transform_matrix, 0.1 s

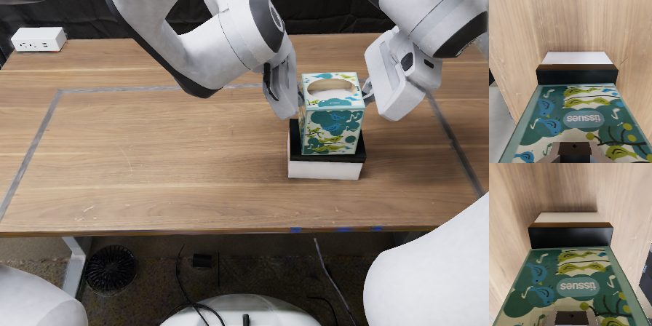R 470 -257 192, 4 51 -86, -100 8 1, 0. L 476 -127 192, -6 -52 -85, 100 -8 -2, 0. Camera -127 -16 695, 66 0 -76, -2 -100 -2
right matrix: -0.075 -0.996 0.038 0.470 -0.856 0.084 0.510 -0.257 -0.511 0.006 -0.859 0.192; gripper: 0.000
left matrix: 0.062 0.997 -0.056 0.476 0.853 -0.082 -0.516 -0.127 -0.519 -0.016 -0.855 0.192; gripper: 0.000

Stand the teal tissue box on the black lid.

right matrix: -0.064 -0.997 0.040 0.475 -0.847 0.076 0.527 -0.257 -0.528 0.000 -0.849 0.180
left matrix: 0.061 0.997 -0.044 0.486 0.847 -0.075 -0.527 -0.141 -0.529 -0.006 -0.849 0.182
